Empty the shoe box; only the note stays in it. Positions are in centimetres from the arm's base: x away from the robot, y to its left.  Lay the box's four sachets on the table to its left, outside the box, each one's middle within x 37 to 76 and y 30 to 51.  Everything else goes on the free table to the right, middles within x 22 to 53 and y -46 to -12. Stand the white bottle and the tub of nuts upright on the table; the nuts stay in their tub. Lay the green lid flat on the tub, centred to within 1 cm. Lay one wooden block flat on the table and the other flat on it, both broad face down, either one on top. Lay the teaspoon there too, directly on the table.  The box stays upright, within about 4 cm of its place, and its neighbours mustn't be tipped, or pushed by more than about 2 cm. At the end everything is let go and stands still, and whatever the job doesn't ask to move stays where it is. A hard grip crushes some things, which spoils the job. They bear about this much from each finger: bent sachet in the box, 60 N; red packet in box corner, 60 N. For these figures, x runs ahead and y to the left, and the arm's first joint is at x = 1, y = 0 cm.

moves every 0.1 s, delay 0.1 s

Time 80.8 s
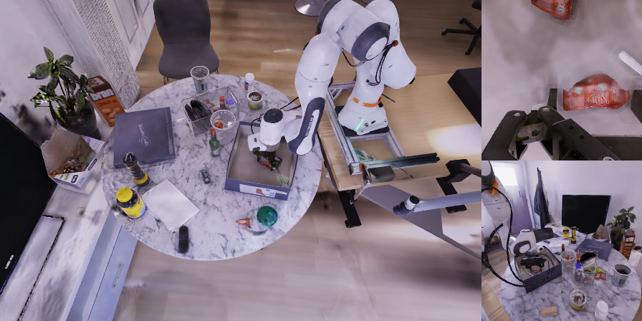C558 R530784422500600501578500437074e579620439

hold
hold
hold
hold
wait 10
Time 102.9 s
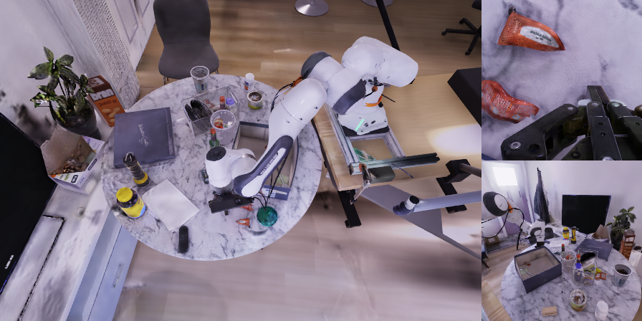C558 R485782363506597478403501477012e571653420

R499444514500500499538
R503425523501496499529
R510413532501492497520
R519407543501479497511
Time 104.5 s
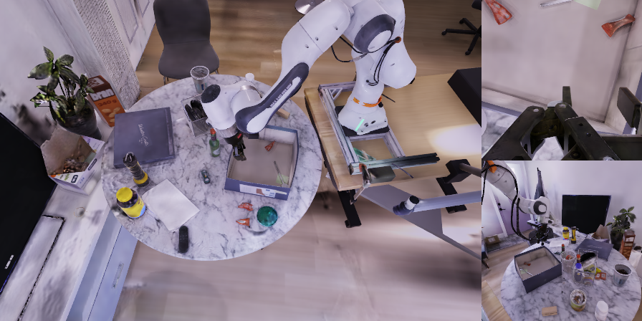C558 R507739412531595505518500402051e584614444

R561519569502446497500
R560528567502450498500
R558534564502454498500
R551536554501467499500
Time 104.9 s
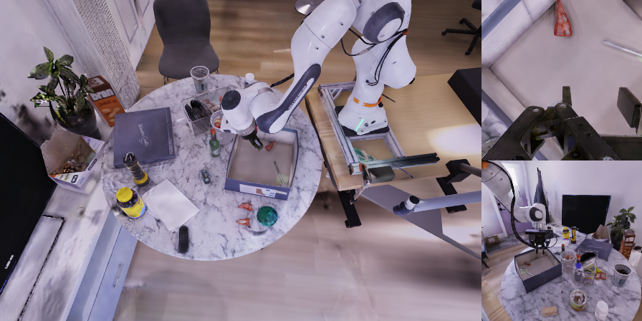C558 R520749430526594522565500424051e588609447

R544536544501478499500
R533529532501487500500
R525524525501493500500
R516514517501496500500e499499507
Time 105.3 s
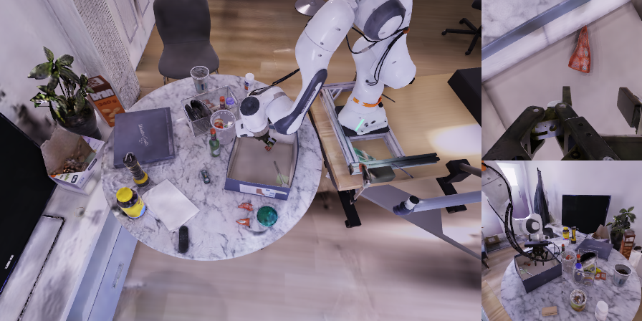C558 R529761439523594526577499436051e588609448

R511506513501497500500
R508500510
R507497508
R508496507
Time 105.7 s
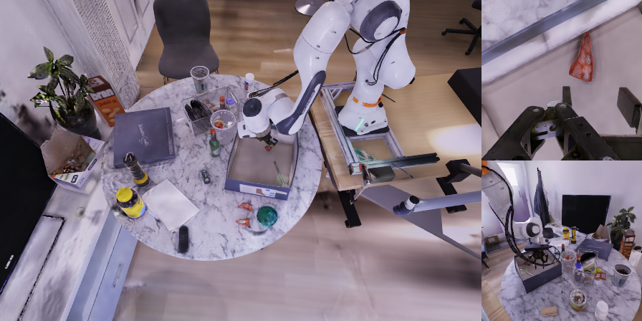C558 R530763441523594525577498436051e587610448

R508496507
R508496506
R507495505
R505495503
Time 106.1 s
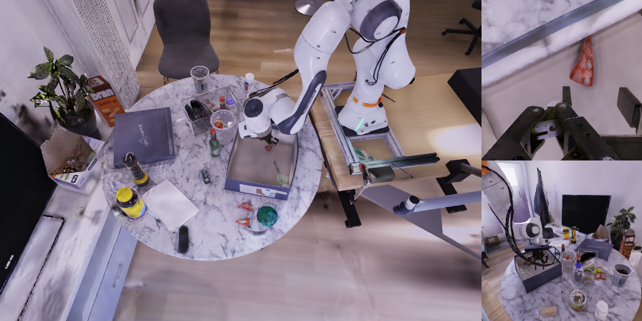C558 R531764442523594527579499438051e587609449

R502495501
R501497500
hold
hold
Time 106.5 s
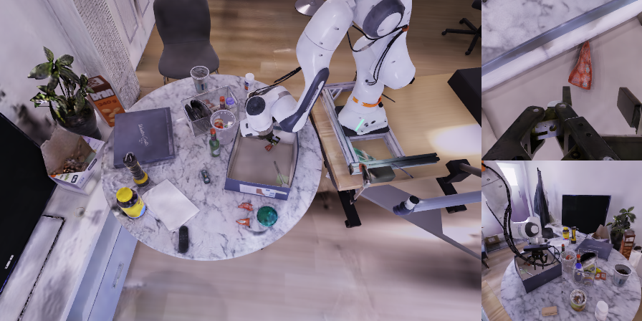C558 R532762442522594527578499438051e588608450

hold
R499502500
R499502500
R499502500
R499502500
R499502500
R499502500
R499502500
R499502500
R499501500
R498501499
R498500499
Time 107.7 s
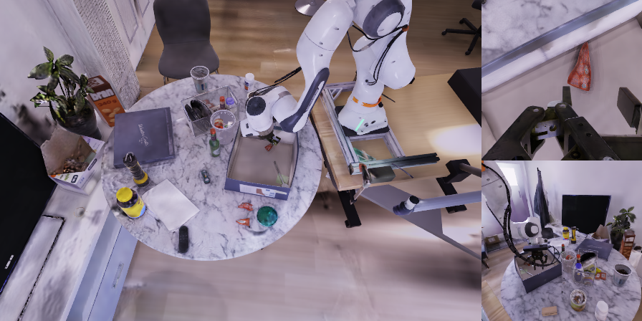C558 R533762443522594527578499438051e588608449

R498500499
R498514504
R499528508500499501500
R500538512
R501532511
R502529510
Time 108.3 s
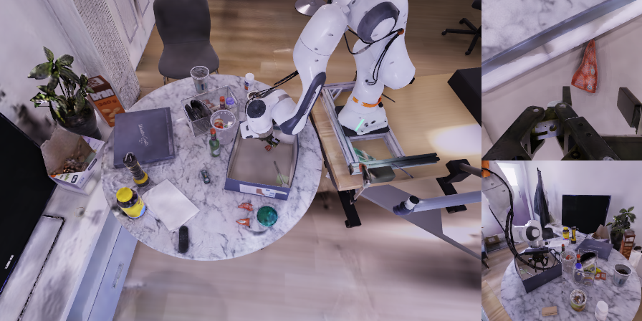C558 R533770444521594527579500438051e584612448

R502523509
R501520508
R501517508
R499511506
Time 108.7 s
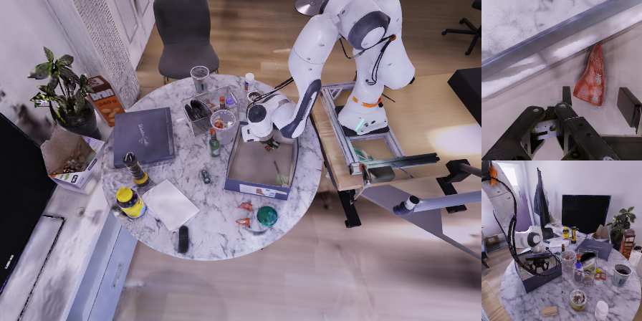C558 R534777446522594527579499438051e580615446

R499509506
R498508506
R499508506
R499508507
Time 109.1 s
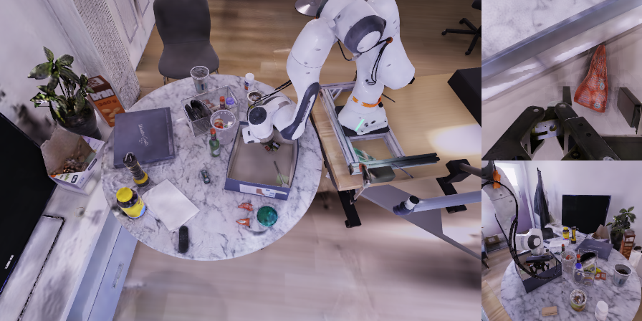C558 R535780447522594527579499438051e578618446

R501506507
R503505507
R503502506
R502500505
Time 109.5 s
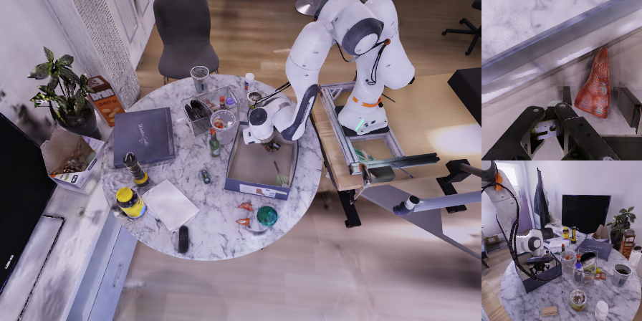C558 R535782447522594527579499438051e577619445

R502499505
R501498505
R501498505
R501498505
R502498504
R502498503
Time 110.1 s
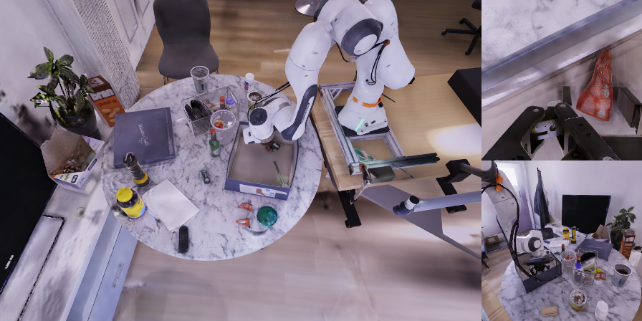C558 R535783448521594527579500438051e577619445

R502498501
R502498500
R502498500
R502498500
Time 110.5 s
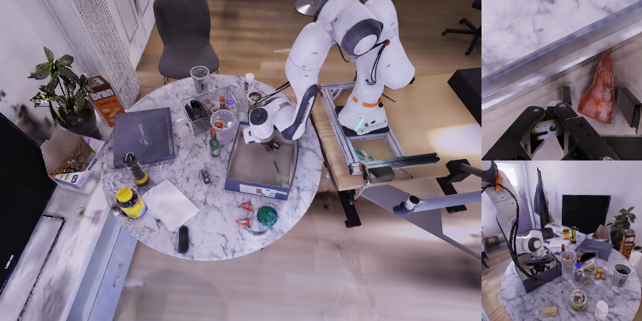C558 R535783449521594527579500438051e577619445

R501498500
R500498499
R499498499
R499498499
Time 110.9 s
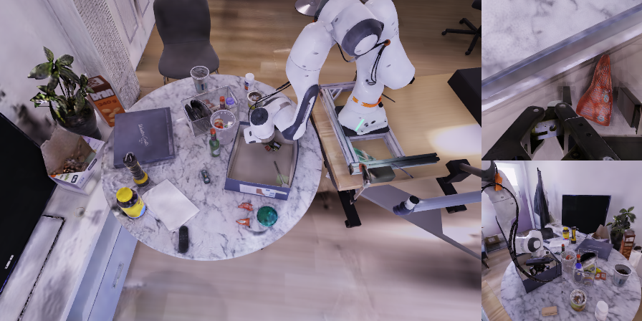C558 R536782449521594527579500438051e577619445

hold
hold
hold
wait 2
R501500500501500499460
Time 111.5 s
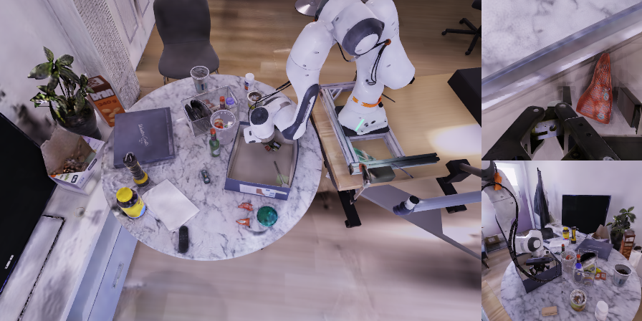C558 R536782449521594527579500438051e577619445

R501500500501500499460
R501500500501500499460
R500500501501500499462
R500500501500500500472
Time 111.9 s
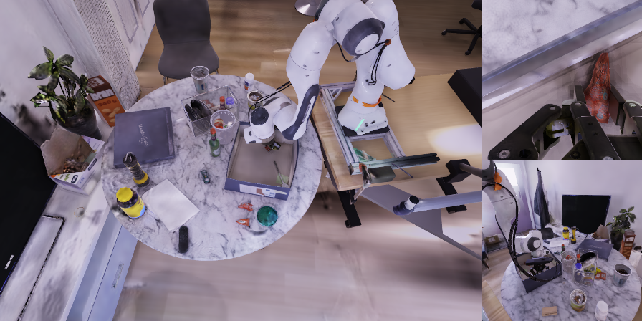C558 R536782448521594527579500438027e578619445

R499501501500500500474
R499501501500500500474
R499501501500500500474
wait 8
R498490497
R496479494
R493460487
R490445480500501500490
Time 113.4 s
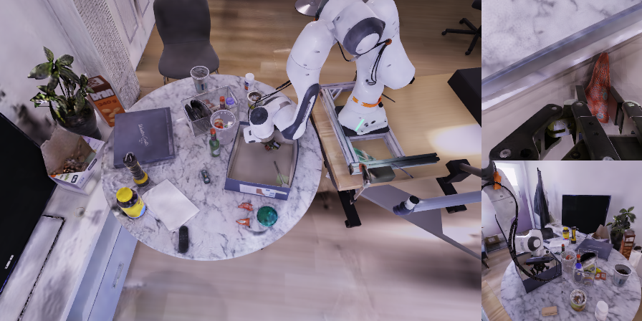C558 R535779448521594528579500438026e580616446

R485431465499511500490
R482424454499521500490
R478426440498533500490
R475432431498540500490
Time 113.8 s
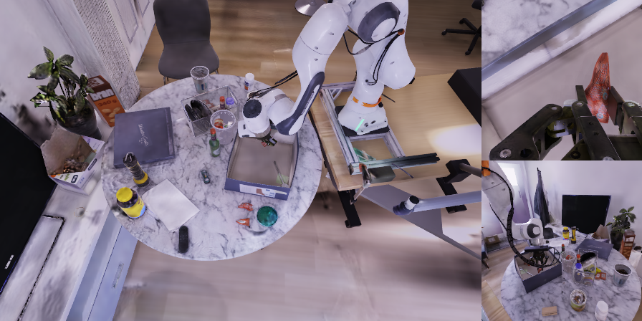C558 R529762441524593526570502429026e586610448

R471444424498547500490
R468454420498551499490
R466465417498554499490
R463473416498555498490
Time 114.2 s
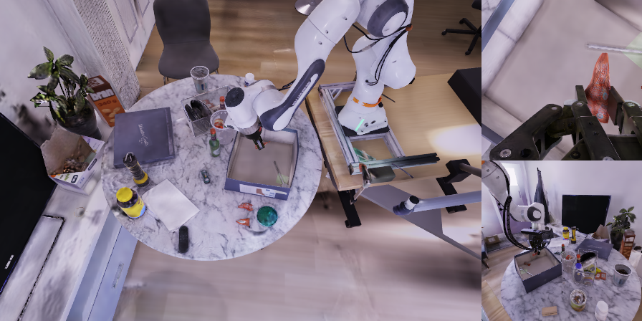C558 R519741418531595509523502403026e589608447

R462482415498556498490
R460487414499556497490
R459496412499556497490
R457503410498556497490
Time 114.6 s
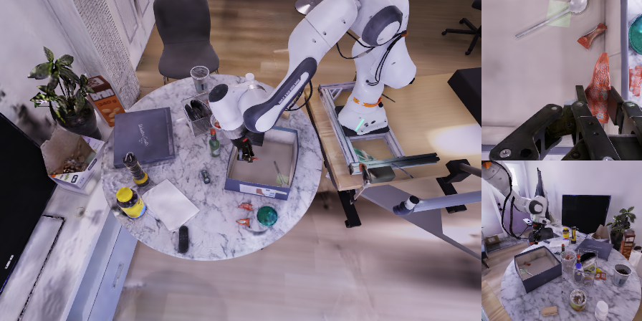C558 R509734398531595492472501404026e586612444

R457521412498554498490
R455538415498552499490
R461559428498547499490
R466574440498543499490
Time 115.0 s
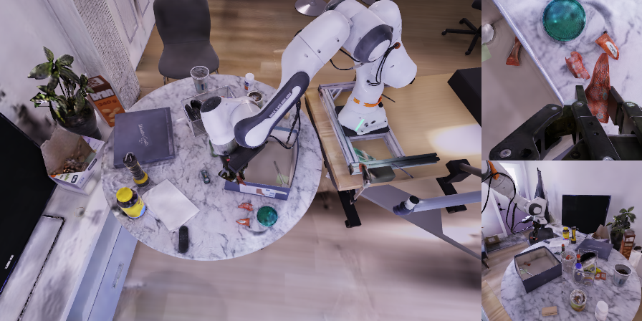C558 R497741372522594475422501437026e579623435

R474580456498531500490
R479579468498522500490
R483570477498513500490
R486561481497508500490
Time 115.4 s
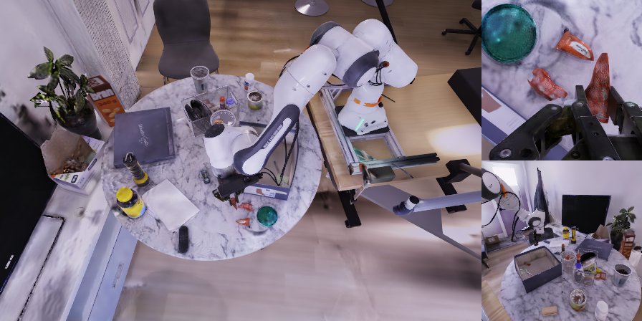C558 R494762365516595472410502457026e574635428

R487548483497505501490
R489540484496504501490
R490529485496503501490
R491521487495503500490
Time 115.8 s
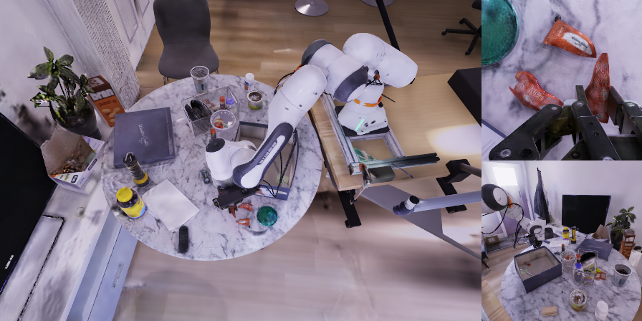C558 R492777364515595473408503460026e571646424

R491513488495503500490
R492508488495503500490
R493504489495503501490
R494502489495502501490
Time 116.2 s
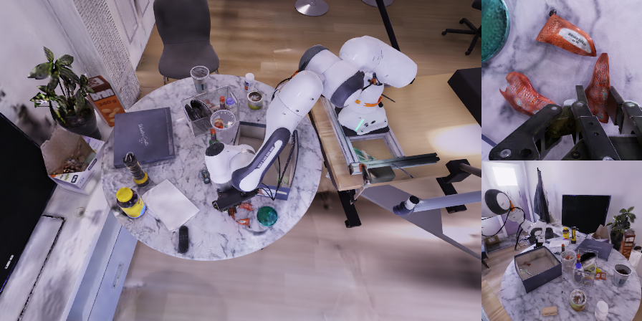C558 R491781363515595473408503461026e569651424

R495502489496502501490
R495502489496502500490
R496502490496502500490
R496502492496502500490
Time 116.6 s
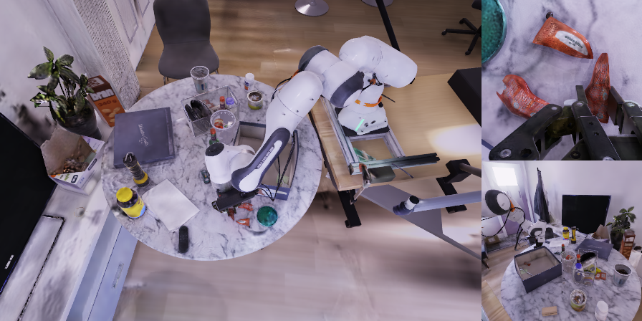C558 R491781362514595471408502462026e569651424

R497502495
R498501498
hold
hold
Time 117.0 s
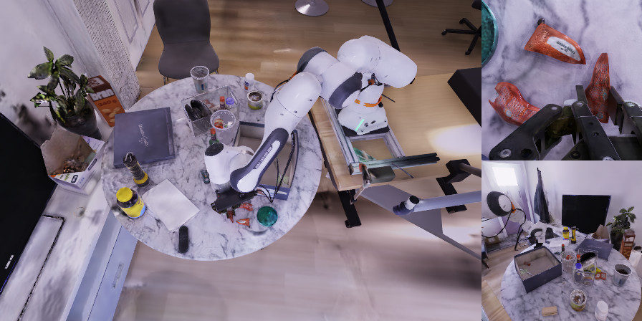C558 R490782361514594469407501463026e568652424

hold
hold
hold
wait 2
R501500501500500500516
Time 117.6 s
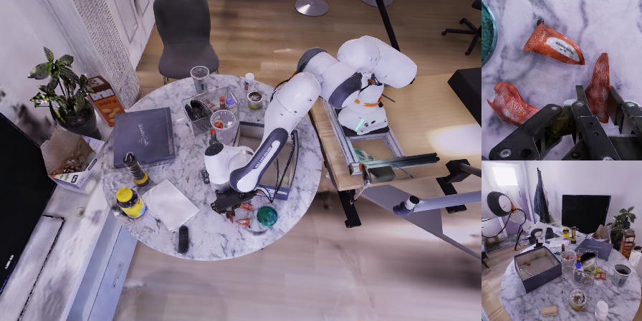C558 R490782360514594468407501463026e568652424

R501500501500500500516
R501500501501500500516
R501500501501500500509
hold
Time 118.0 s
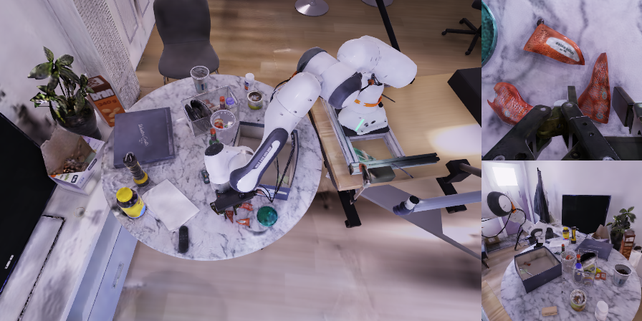C558 R490782360514594468407501463042e568652424

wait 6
R499490505
R497479508
R495462515
R496447521
R501431530
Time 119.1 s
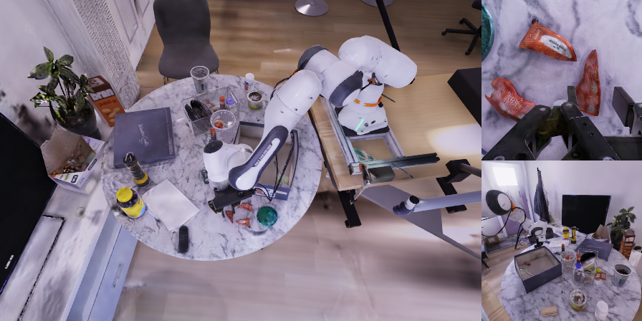C558 R487776362512594468407499463042e569647426

R506420538
R514416547502500498500
R521415553502500498500
R533422560503501498500
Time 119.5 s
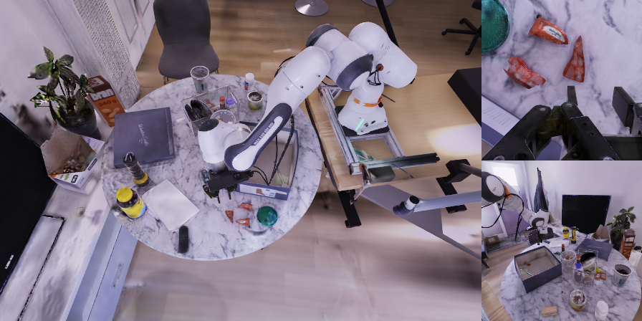C558 R484756370510594469407498464042e573635430

R543428565503501498500
R555442570504501498500
R564452573504501498500
R574466574504500499500
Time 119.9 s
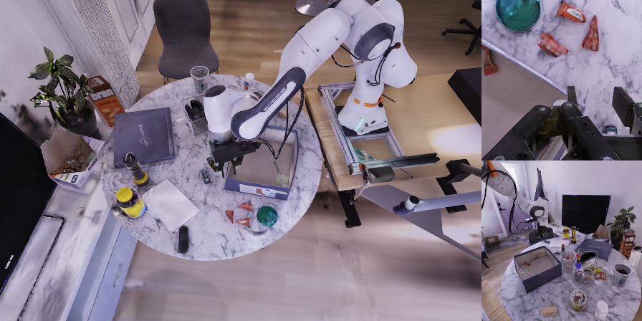C558 R491736387509595471406499466042e584616440

R579477573503500500500
R581490570503500501500
R582500568503500502500
R580517561502500502500
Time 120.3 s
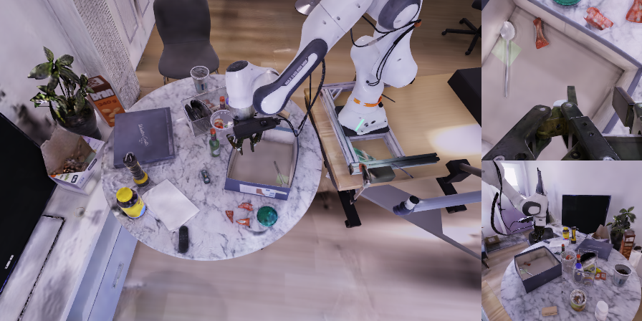C558 R512730410510596475405502469042e599601453

R578530554502500502500
R567547539
R555559527
R538560511
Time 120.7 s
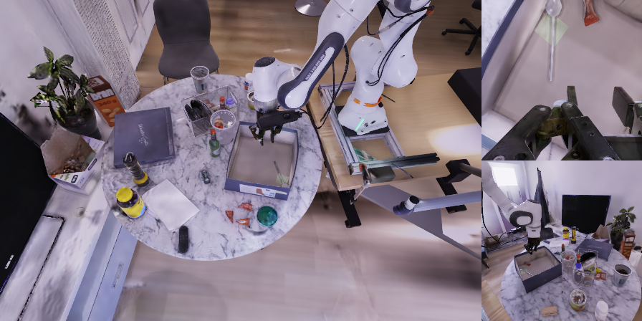C558 R530740423509597477405501470042e607597459

R524560502
R512552496
R505545494
R500530495
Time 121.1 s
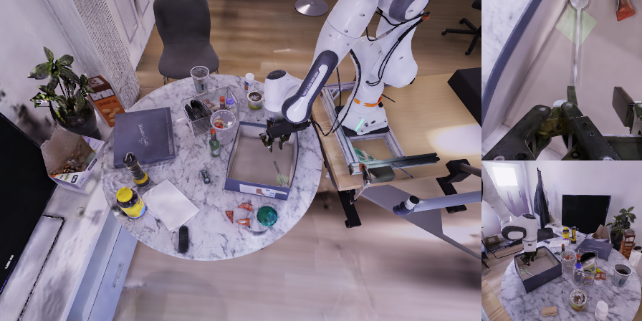C558 R539756425508597476405501470042e602600453

R495517496
R493508497
R493503497
R495501498
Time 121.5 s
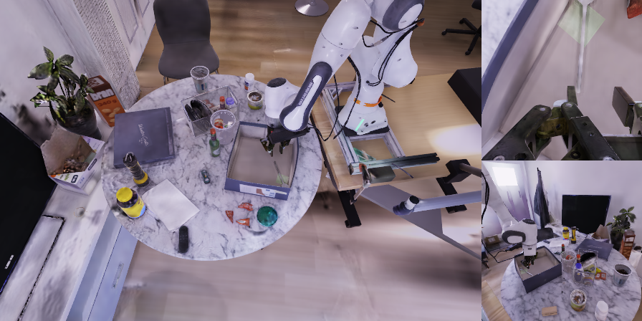C558 R539761424508597477405501469042e597603449

R498501500
hold
hold
hold
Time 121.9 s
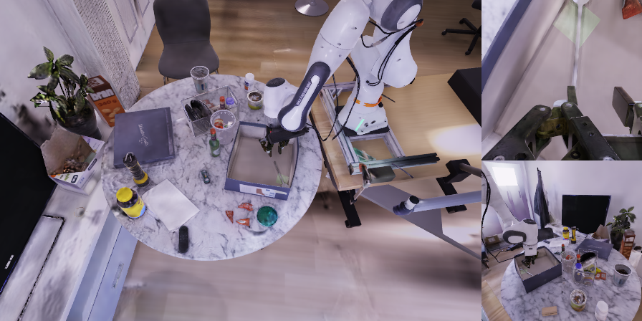C558 R538761424508597477405500469042e597603449

hold
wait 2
R501515497501500501487
R503529493501501501487
R504539492501500500490
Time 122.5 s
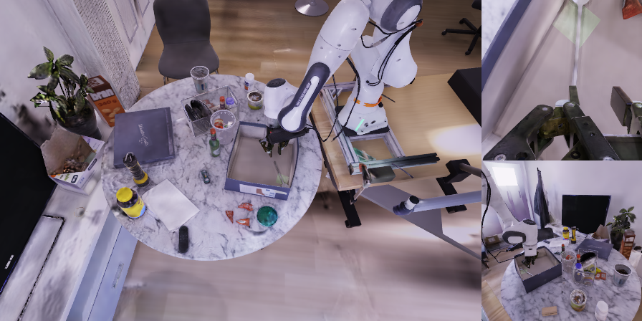C558 R539763423507597476405499470029e595605447

R502534494
R499532495
R496527496
R496523495
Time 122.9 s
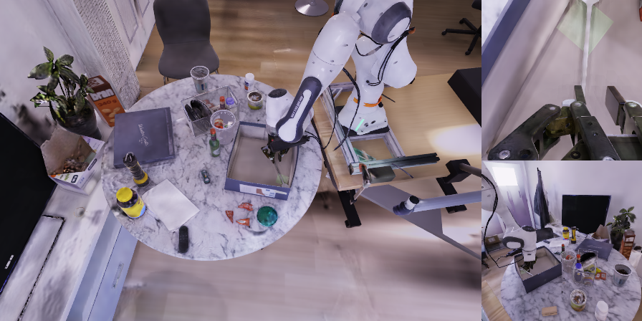C558 R541773421508597477405501469028e589610443

R496520496
R496515497
R496512497
R497510497
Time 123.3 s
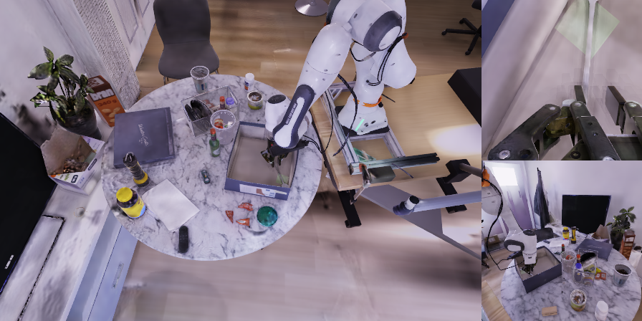C558 R541779420508597477405501469028e585614440

R497509497
R498508498
R499507500
R500505501
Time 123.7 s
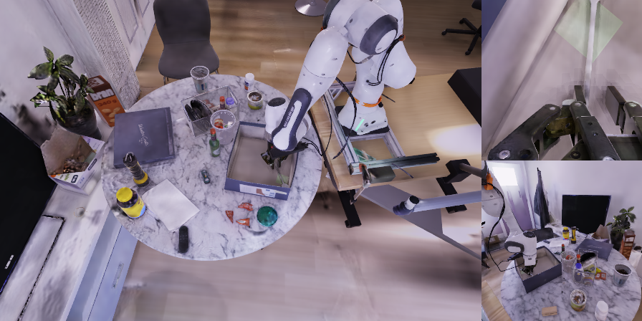C558 R541781419508597477405501469028e583616440

R500504502
R499502501
R498501501
R498501501
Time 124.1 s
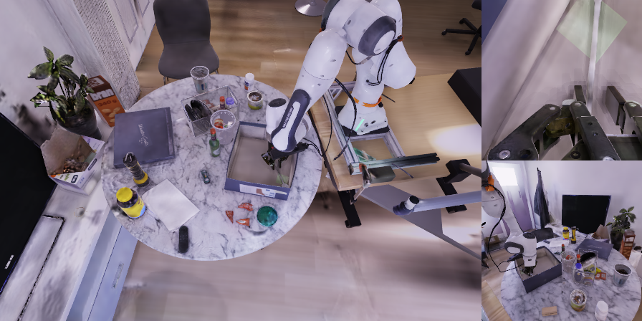C558 R542782419508597477405501469028e582617440

R498501501
R498501501
R498501501
R499501501
hold
R499502501500500500472
R499502501500500500472
R500502501500500500475
